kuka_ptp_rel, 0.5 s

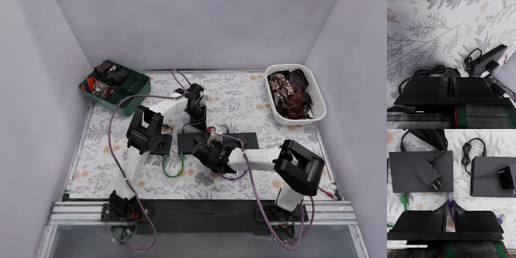R joints 61 95 48 -16 36 49, 232 -42 29, 70 4 -71, 6 -100 0, 12. L joints -31 136 108 -46 24 -26, 377 -17 17, 2 -48 -87, -15 -87 48, 0. Camera -188 19 950, 52 2 -85, 0 -100 -2

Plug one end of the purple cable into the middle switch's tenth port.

R: PTP_REL {A1 -1.25, A2 0.67, A3 0.16, A4 3.69, A5 1.42, A6 -1.32}
R: GRIP(0.0)
L: PTP_REL {A1 -0.08, A2 -0.07, A3 -0.19, A4 -0.25, A5 0.22, A6 0.21}
